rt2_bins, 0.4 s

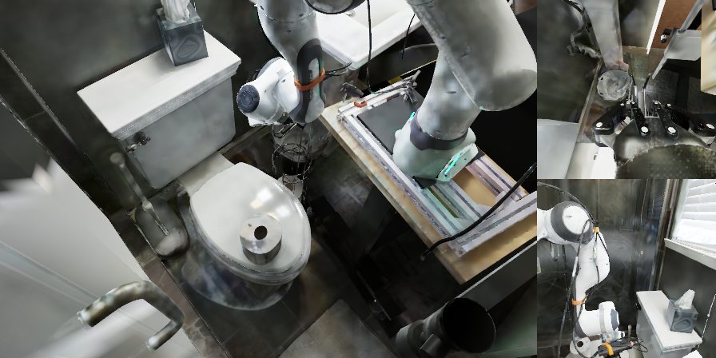R 135 -365 289, -62 -22 -75, -32 95 -1, 26. Camera 601 274 1161, -26 -46 -85, -87 48 0

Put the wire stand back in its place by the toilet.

0 128 128 117 128 128 128 255
